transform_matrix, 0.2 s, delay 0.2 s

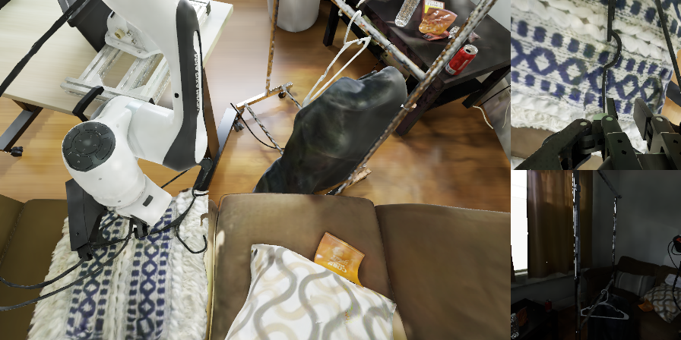R 203 -530 242, -12 -3 -99, -58 82 4, 24. Camera 518 -645 900, -13 43 -89, 96 29 0
matrix: -0.809 -0.576 -0.118 0.203 -0.576 0.816 -0.035 -0.530 0.116 0.040 -0.992 0.242; gripper: 0.024

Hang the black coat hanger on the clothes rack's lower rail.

matrix: -0.804 -0.587 -0.099 0.206 -0.586 0.809 -0.041 -0.538 0.104 0.025 -0.994 0.242
